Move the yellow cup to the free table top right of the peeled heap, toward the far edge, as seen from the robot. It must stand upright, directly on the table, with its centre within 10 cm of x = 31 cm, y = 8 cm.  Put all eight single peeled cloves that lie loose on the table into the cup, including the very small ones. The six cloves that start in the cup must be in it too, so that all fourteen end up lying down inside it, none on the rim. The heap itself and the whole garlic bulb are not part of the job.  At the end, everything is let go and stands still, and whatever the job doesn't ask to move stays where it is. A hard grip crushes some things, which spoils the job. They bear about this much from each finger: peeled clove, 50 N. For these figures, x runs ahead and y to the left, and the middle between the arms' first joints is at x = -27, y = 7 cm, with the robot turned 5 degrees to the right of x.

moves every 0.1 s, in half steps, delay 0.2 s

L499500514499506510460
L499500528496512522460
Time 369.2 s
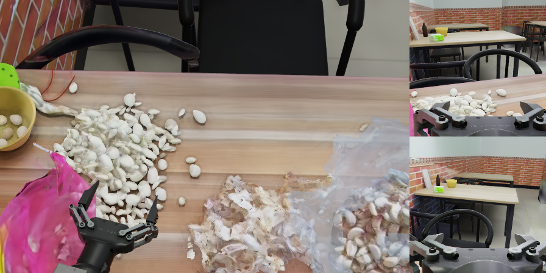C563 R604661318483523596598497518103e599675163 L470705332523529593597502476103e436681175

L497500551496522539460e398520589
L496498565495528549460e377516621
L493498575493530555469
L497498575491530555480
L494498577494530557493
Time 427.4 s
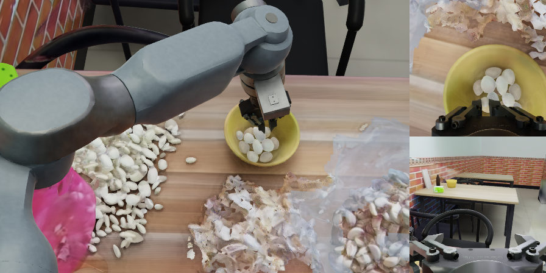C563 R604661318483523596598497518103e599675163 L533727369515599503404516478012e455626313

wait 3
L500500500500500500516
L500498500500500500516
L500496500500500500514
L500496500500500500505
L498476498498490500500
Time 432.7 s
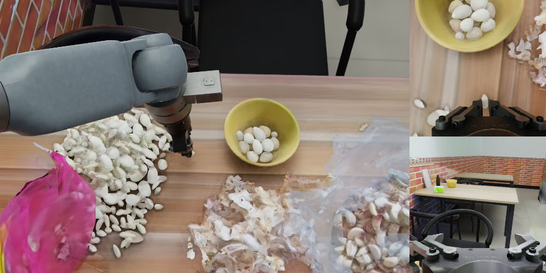C563 R604661318483523596598497518103e599675163 L495723357514599503506502400010e427604307

L587460501511546505490
L593480507511548505504
L599494506511550505500e594486519
L600494512511548505490
L592504513511546505490
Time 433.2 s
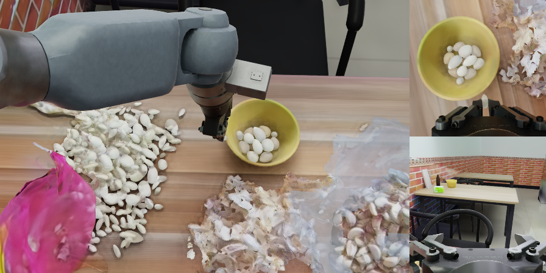C563 R604661318483523596598497518103e599675163 L516714358512599507466511407010e443593309

L588516513511544505504
L561542506509534505500e546552514
L543560504506524503490e525568514
L522558498500512500490
L512542499500506500504
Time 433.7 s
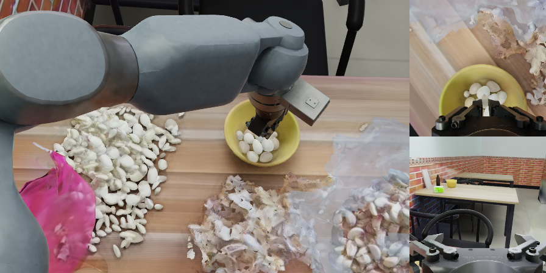C563 R604661318483523596598497518103e599675163 L533721361510599512436516425010e460597312

L504518504
L500506500e492514503
L502498500500500498490e490510501
L502498498
L502498498500500500504
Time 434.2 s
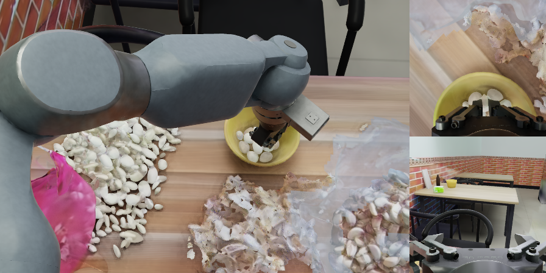C563 R604661318483523596598497518103e599675163 L535727361511599512433516427010e461604313

L504498498
hold
L500498500500500500490
hold
L498498500500500500522
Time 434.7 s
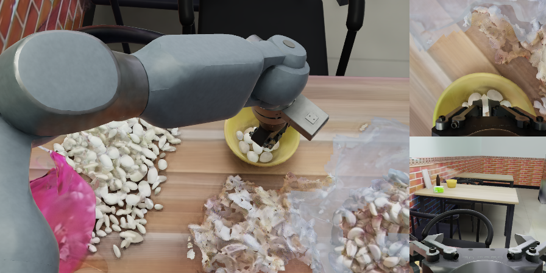C563 R604661318483523596598497518103e599675163 L535727361511599512433516427010e461604313

L498498500500500500522
L498496500500500500519
L500494500500500500506e486514501
L500474500e480508500
L502458496
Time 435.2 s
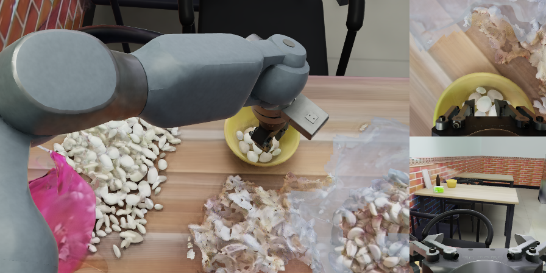C563 R604661318483523596598497518103e599675163 L535725361511599512433516428031e459603313

L493426509
L480404522
L467414535e459474494
L462436540e461492496
L467464531
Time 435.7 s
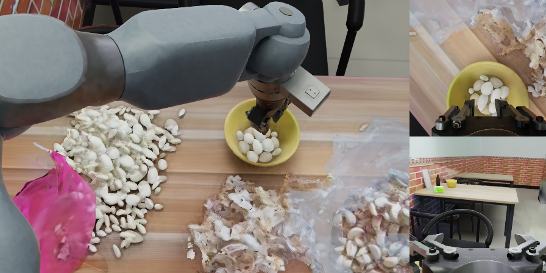C563 R604661318483523596598497518103e599675163 L531708365510599512433516427031e454598312

L477474526
L489488511
L496496504
hold
hold
